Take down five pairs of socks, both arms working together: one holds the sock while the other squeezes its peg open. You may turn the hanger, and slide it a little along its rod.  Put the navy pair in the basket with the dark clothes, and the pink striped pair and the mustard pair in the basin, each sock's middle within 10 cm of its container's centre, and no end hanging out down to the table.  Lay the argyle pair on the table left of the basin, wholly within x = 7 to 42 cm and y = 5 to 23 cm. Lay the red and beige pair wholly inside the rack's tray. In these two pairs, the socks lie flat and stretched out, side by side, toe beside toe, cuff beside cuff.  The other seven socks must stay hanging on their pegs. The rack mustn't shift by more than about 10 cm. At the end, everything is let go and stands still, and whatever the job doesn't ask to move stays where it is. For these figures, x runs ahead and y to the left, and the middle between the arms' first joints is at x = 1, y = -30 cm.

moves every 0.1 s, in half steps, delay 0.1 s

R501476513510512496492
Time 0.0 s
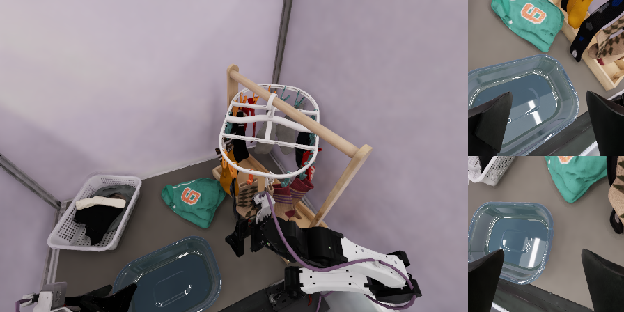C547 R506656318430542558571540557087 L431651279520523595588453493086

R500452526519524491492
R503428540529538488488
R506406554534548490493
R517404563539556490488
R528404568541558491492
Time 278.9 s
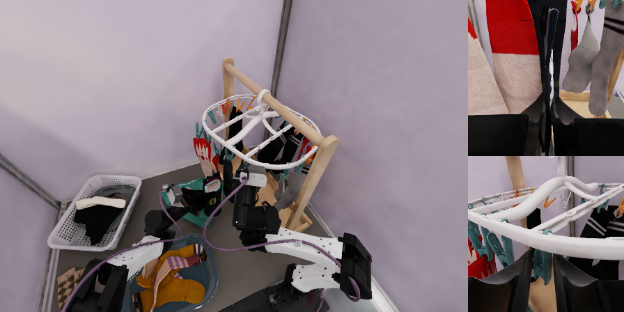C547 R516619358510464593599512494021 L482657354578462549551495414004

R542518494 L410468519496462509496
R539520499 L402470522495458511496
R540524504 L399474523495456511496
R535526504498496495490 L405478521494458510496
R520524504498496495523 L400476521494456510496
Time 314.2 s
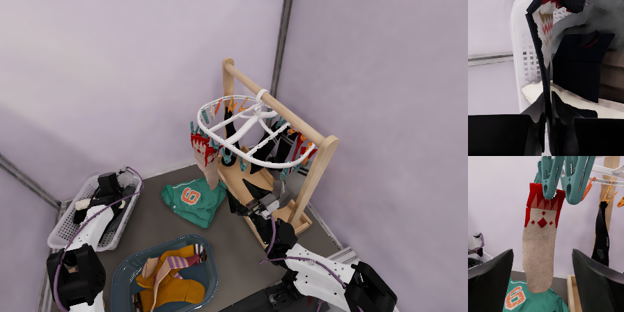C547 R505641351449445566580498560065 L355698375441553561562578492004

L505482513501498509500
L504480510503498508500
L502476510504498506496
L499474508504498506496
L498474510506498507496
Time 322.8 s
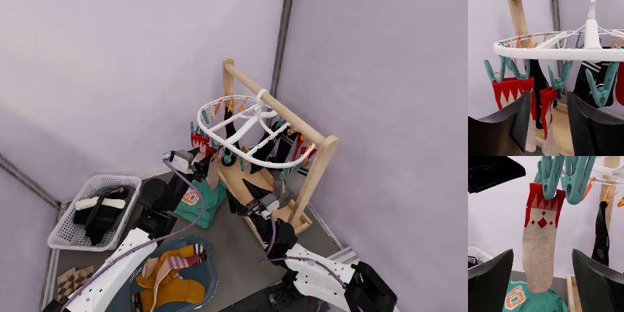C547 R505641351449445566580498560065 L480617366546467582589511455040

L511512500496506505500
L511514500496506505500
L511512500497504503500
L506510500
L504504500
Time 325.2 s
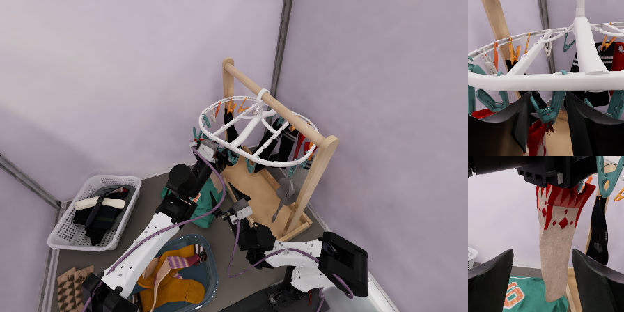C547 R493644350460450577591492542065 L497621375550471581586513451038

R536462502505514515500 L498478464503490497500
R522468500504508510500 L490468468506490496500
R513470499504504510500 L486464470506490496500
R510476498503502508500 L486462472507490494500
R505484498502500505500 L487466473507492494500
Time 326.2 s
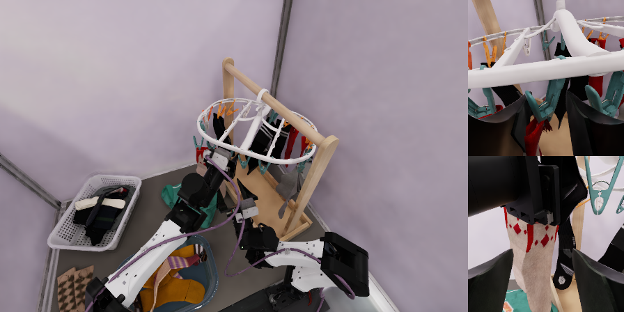C547 R499638351470446578594498535065 L503623370547472584588514455038

R496504500 L477464482507494494500
R496504500 L476466484507494494500
R496504500 L476466484507496494500
R496504500 L478468484507496494500
R496504500 L480466485507496494500
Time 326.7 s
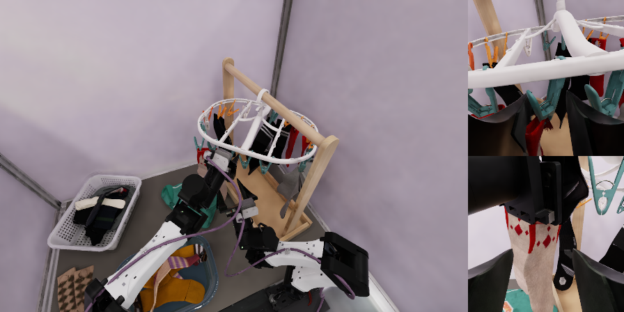C547 R498638351469446579594497535065 L502622369546472584589514456038

R496502498 L485472489504498495500
L493490497
L498508504
L503518508
L503518508
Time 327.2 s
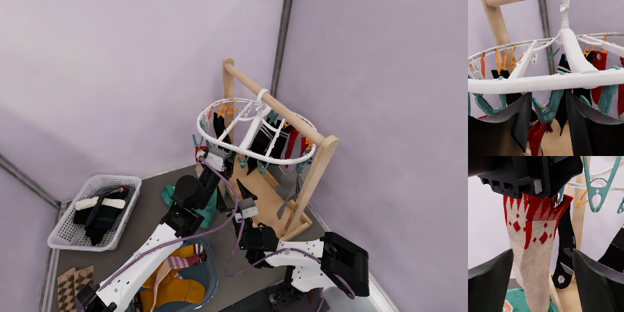C547 R498639351469446579594497535065 L500616367544467583590513457038

L503516508
L503516508
L504516506
L505514504
L505514504
L504514506
L505514504
L505512504
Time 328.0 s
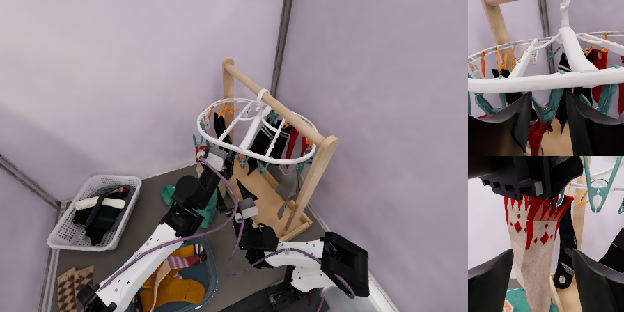C547 R498639351469446579594497535065 L500616367545468584590513457038

L505510504
L502510505
L503508503
L503506503
hold
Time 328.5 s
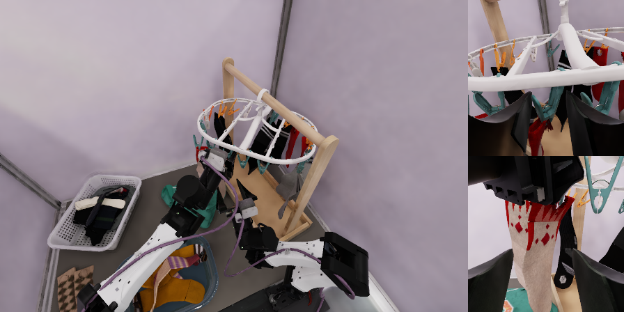C547 R498639351469446579594497535065 L500618367545469584589513457038

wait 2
L498496499
L498496499
R501506513504488502500 L499496497503506499500
R503512525507474503500 L501496498503512499500
R492514544507474503500 L502496496503512499500
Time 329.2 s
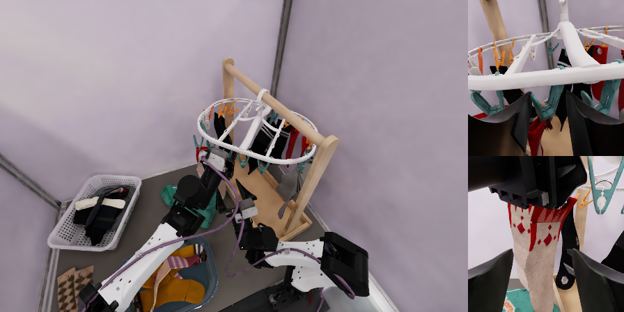C547 R498638352467444576592497538065 L501618367546470583589513456038

R483520551504480502500 L499494497503508499500
R469518539500482500500 L496494498
R466510536500486500500 L496494498
R482488532501492507500 L496494498
R491482531503496508500 L494492500
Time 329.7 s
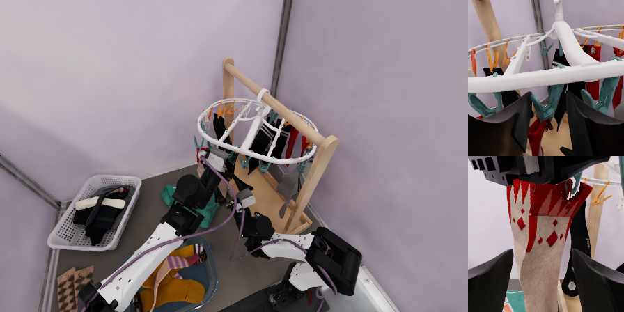C547 R493642361459445573589495546065 L501619367549470582587513453038

R496488526501498507500 L494490500
R499490523502500505500 L494488498
R502488522501502507500 L497490497
R502486522501502507500 L497490497
R506486518501502507500 L497492497
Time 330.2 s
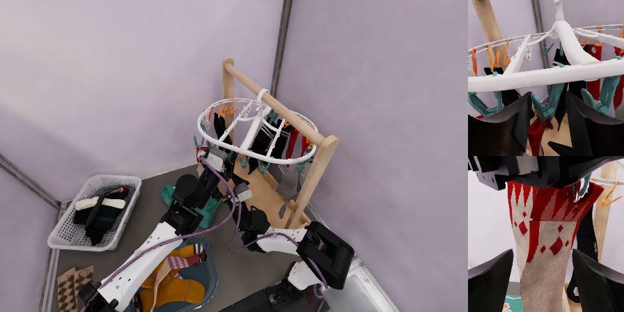C547 R490643365458445572588495548065 L501619367549469582587513453038

R512486514501502507500 L499492497
R514486508501504507500 L499494497
R514488508501504507500 L499494497
R514488508502504505500 L499494497
R514488508502504505460 L499494497
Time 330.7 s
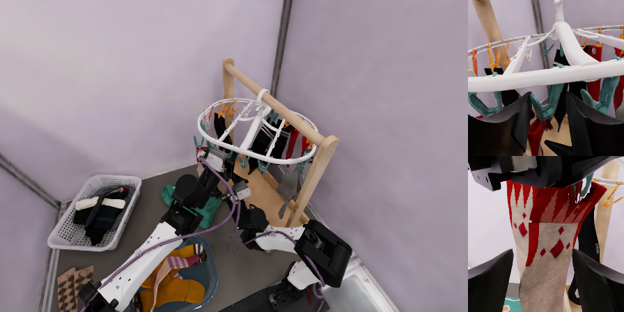C547 R490642365458445572588495548065 L501619367549469582587513453038

R512488507502504505460 L499494497
R509490504502502505460 L499494497
R506492500502502505472 L499494497
R504496500501502503477 L499494497
R500500500499500502491 L499496497
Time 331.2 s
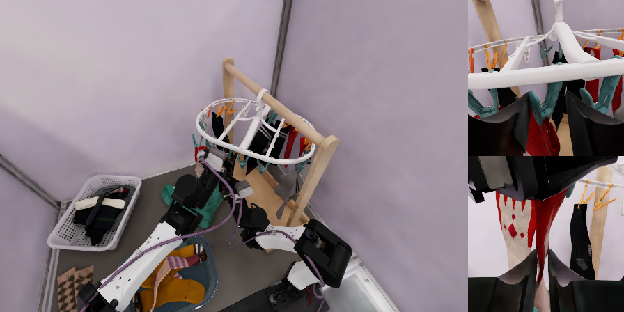C547 R492640366461443572589497546004 L501618367549469582587513453038

L499496497
L500496496
L499496497
L499496497
L499496497
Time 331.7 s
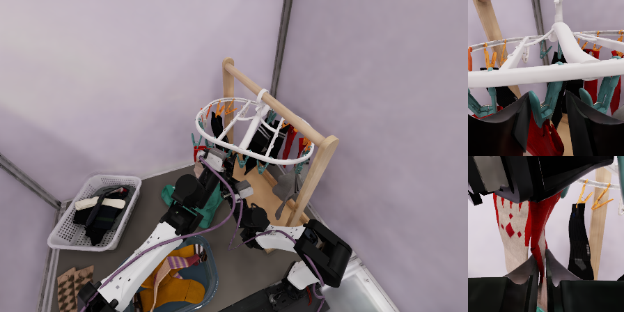C547 R492640366461443572588498547004 L501618367549469582587513453038

R503506503 L499496497
R505510504 L501496498
R505510504 L501496498
R504508502 L501498498
R504508502
R504508502
R504508502
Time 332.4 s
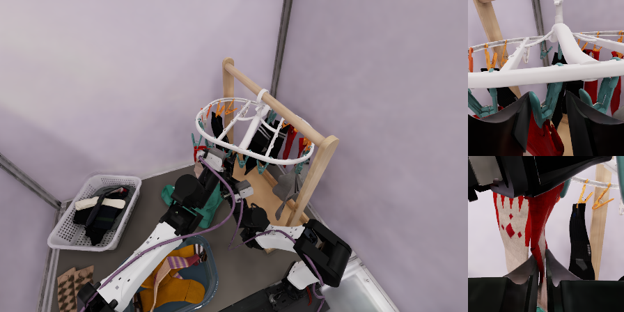C547 R492640366461443572588498547004 L500618367548468582587513453038

R504508502
R504508502
R502508501
R500508500
R501508498
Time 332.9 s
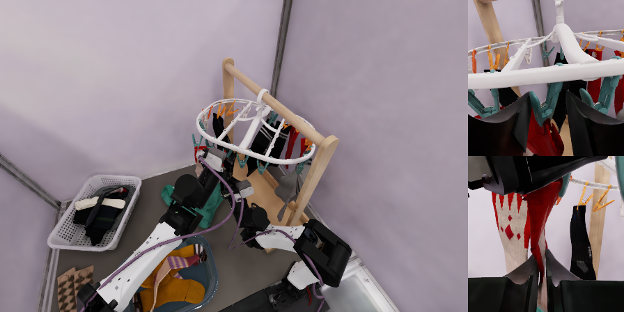C547 R492640367461443572589498546004 L500618367548468582587513453038

R499508497
R499508497
R499506497
R499504497
hold
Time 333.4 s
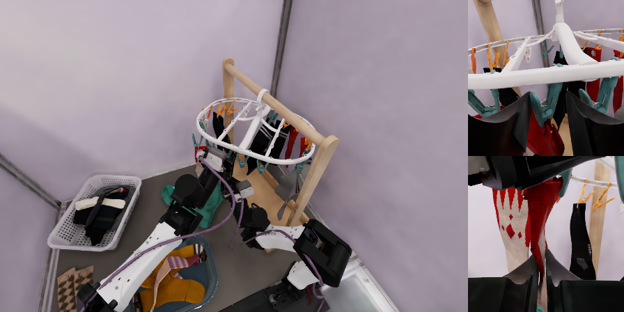C547 R493641367461443572589498546004 L500618367548469582587513453038

hold
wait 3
L501498503
L501498507
L501498507
L502500505
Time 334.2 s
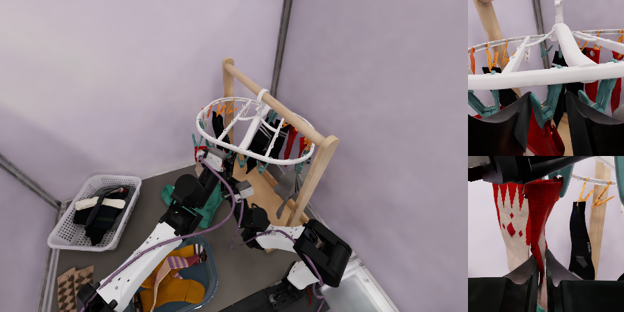C547 R492641367460443572588498547004 L500617367548468581587513453038

L504508506497502501474
L504512506497502501474
L506514507497502501481
L501508509498498499492
L501508509498498499492
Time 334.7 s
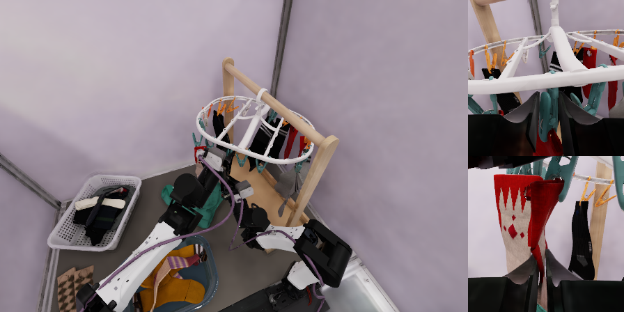C547 R492642367460444572588497547004 L501617367550468581587513452020

L501508509498498499492
L501508509
L500508506
L500508506
L500508504
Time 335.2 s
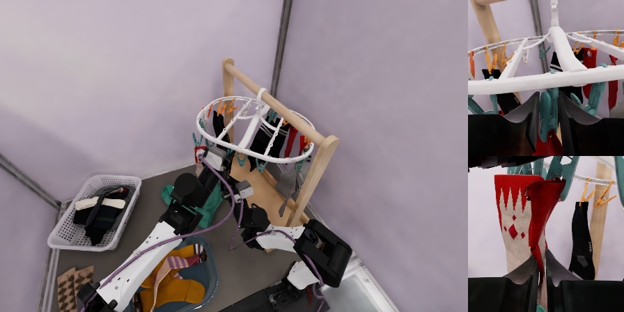C547 R492642367460444572588497547004 L501617367549468581587513452020

L500506504
L499506502
L499504502
hold
hold
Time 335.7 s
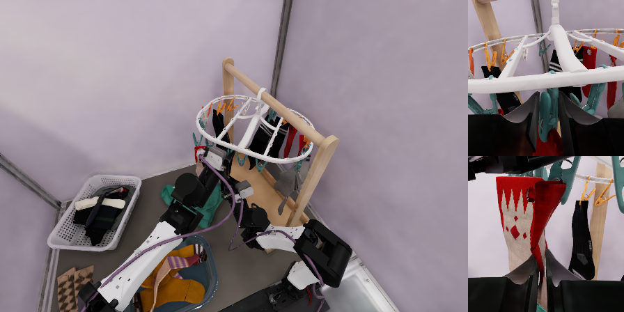C547 R492642367460444572588497547004 L501617368549469581587513453020

R503504499500500500497 L499496497
R503510499498500499497 L496492494
R503516497496500498497 L495486491
R504520495495498496497 L494480489
R512546492490504494497 L494480489
R522568490483512489497 L494480489
R522574490481514488497 L494482489
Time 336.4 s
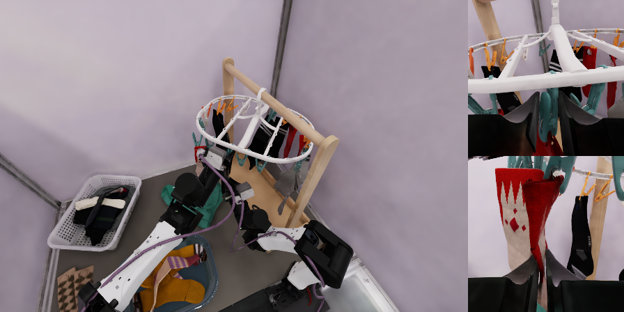C547 R494647366459448575588496546004 L501617368549469582587513453020

R536566513483518489497 L494482489
R546556534487520490497 L494482489
R554552546489520491497 L494482489
R558552559489520491497 L496484490
R553556565488516493497 L495484491
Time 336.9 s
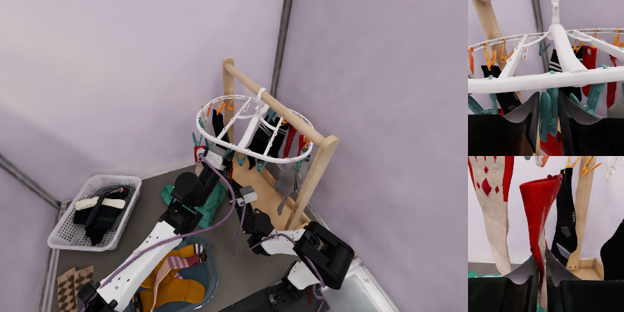C547 R502656370465455582593495536004 L501617367549470582587513453020

R549558570488514493497 L495486491
R532548552490506494497 L496488494
R529538549492504494497 L495492496
R531532550493502495497 L496494500
R540540564492504494497 L496496500
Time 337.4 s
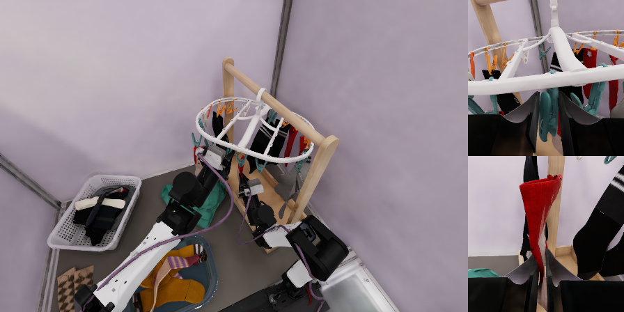C547 R512663380472461588596494527004 L501616366550470581587513452020

R528534553493502495497 L497498501
R529526551495506496497 L497498501
R533516551498510495497 L497498501
R537512552499512493497 L497498501
R555514549498522488497 L497498501
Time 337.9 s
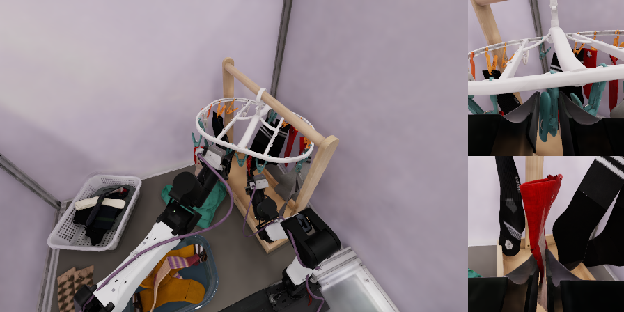C547 R522672391479469593598490519004 L500616366550470581587513452020

R559516540498528484497
R570518535497536477497 L497498501
R581520534496544474497
R585522535494548472497
R584528537491550470497
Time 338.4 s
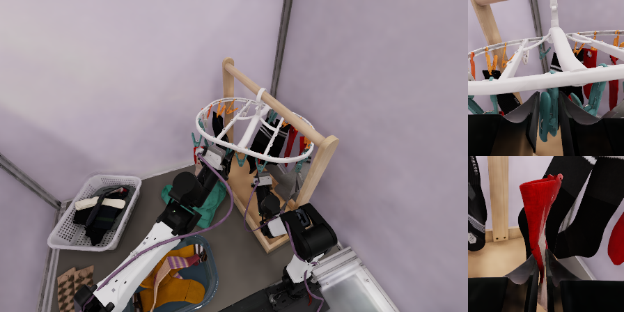C547 R534677395492473596598480502004 L500616366550470581587513452020

R564540539486544466497
R546552541480536464497
R521564543470528462497
R507572546463520463497
R499574545457516463497
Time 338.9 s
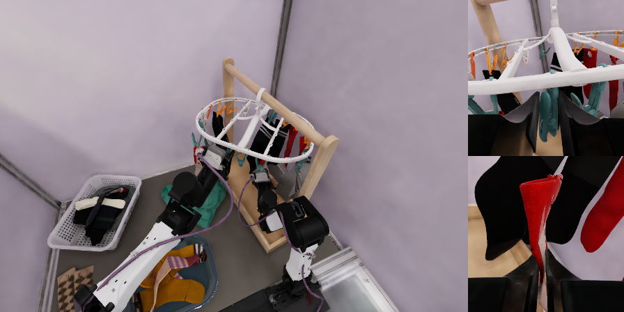C547 R539683401505482598592463489004 L500616366550470581587513452020

R497594544445514460497
R500608541437514459497
R506622537432516456497
R513634531426518454497
R518646525423518451497
